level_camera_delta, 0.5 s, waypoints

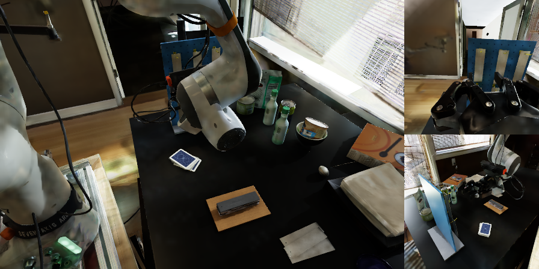R -64 336 671, -35 5 94, 94 -6 35, 55. Camera 626, -2 65 76, 100 2 0

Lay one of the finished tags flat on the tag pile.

R469495588503506509501
